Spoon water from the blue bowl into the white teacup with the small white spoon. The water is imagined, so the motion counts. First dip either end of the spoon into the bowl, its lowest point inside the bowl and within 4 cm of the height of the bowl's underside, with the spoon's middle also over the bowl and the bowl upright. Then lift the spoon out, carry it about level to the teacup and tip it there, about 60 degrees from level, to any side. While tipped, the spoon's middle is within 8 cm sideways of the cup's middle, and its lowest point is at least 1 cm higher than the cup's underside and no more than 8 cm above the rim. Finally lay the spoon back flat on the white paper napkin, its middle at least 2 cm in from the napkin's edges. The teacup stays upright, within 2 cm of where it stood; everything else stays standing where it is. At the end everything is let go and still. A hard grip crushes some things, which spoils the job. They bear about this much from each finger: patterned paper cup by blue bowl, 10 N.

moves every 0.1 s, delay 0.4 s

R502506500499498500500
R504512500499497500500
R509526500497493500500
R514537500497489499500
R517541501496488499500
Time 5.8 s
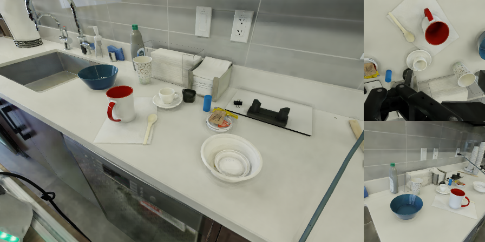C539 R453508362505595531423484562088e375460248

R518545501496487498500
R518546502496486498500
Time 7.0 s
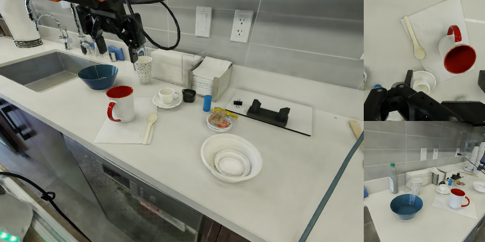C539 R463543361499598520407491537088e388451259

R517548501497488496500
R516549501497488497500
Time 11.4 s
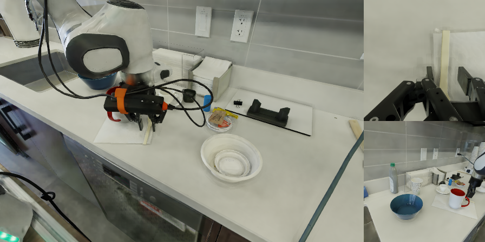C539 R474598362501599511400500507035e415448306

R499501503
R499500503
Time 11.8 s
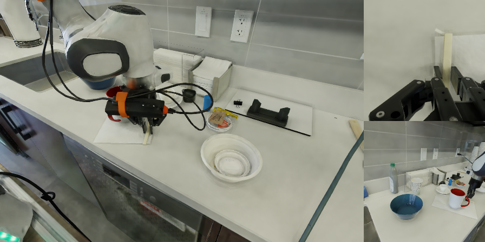C539 R474600362501599511400500508020e416448309

hold
hold
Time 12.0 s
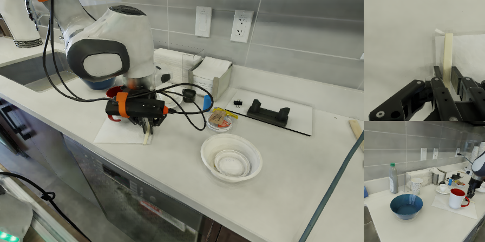C539 R474600362501599511400500508020e416448309

R500499499500500500479
R501499499500500500479
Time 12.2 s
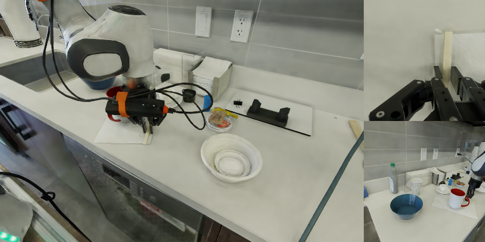C539 R474600362501599511400500507020e416448309

R500499499500500500482
R500499499500500500488
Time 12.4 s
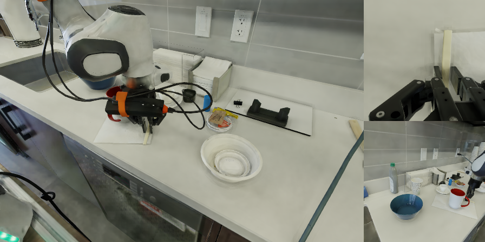C539 R474600363501599511400500507020e416449309

R500499499500500500488
R500499499500500500488
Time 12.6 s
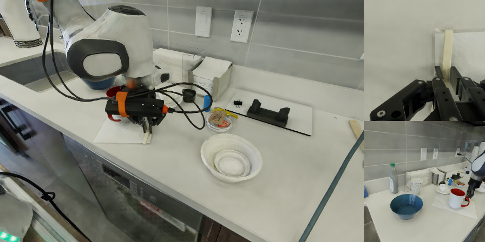C539 R474600362501599511400500507015e416449310

hold
hold
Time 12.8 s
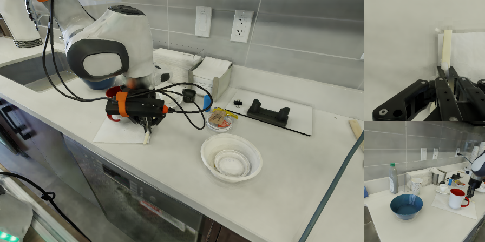C539 R474600362501599511400500507012e416449309

hold
hold
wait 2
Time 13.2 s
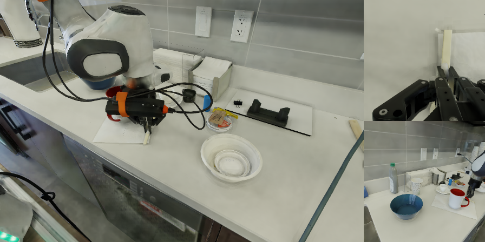C539 R474600362501599511400500507012e416449309

hold
hold
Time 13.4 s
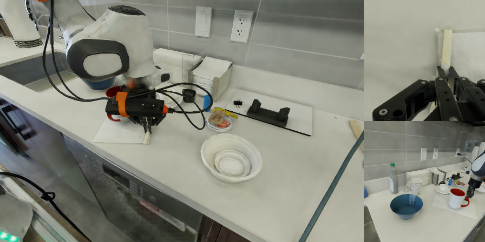C539 R474600362501599511400500507012e416449309

R499492499
R499484500
R499464499
R497447498
R495439497
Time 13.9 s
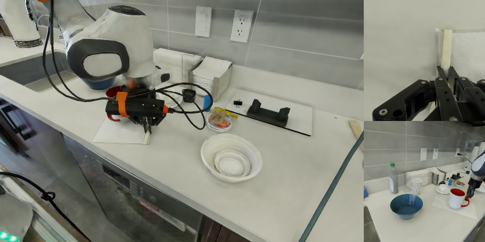C539 R474600362501599511400500507012e416448309

R495437497501502502490
R491441499501502502490
